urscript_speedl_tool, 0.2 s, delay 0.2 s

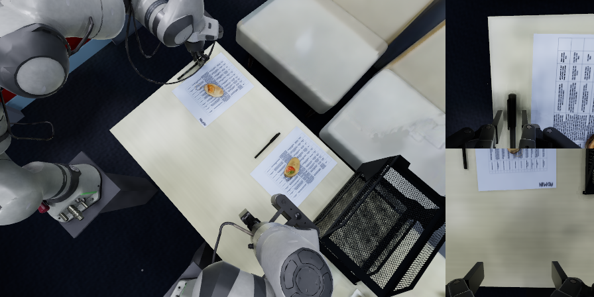R 102 646 -111, 0 100 0, 70 0 -72, 84. L -106 833 541, 0 100 0, 68 1 -74, 27. Camera 852, 0 98 19, 100 0 0

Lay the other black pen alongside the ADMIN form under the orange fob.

speedl(in_tool([0.000, 0.000, 0.000, 0.00, 0.00, 0.00]), a=5) # right
rq_move(12) # right
speedl(in_tool([-0.094, 0.012, -0.138, 0.01, 0.01, -0.01]), a=5) # left
rq_move(146) # left
